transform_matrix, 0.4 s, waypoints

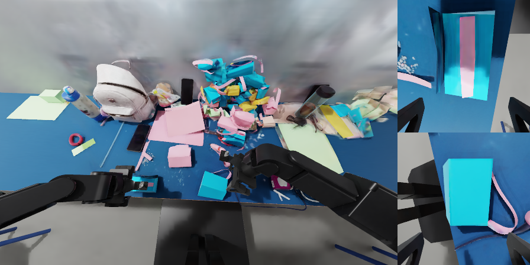R 303 -95 116, -17 43 -89, 92 -27 -30, 84. L 285 291 78, 16 -2 -99, -99 0 -16, 84. Base. Camera 218 26 602, 50 0 -87, 1 -100 0
right matrix: 0.366 0.915 -0.169 0.303 0.864 -0.267 0.427 -0.095 0.346 -0.302 -0.888 0.116; gripper: 0.084
left matrix: -0.007 -0.986 0.164 0.285 -1.000 0.004 -0.018 0.291 0.017 -0.164 -0.986 0.078; gripper: 0.084
base: 0.000 0.000 0.000

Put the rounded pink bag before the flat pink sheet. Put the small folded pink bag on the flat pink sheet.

right matrix: 0.274 0.960 -0.056 0.379 0.868 -0.221 0.444 -0.134 0.414 -0.170 -0.894 0.194; gripper: 0.085
left matrix: -0.010 -1.000 0.014 0.334 -0.997 0.009 -0.079 0.246 0.079 -0.015 -0.997 0.107; gripper: 0.100
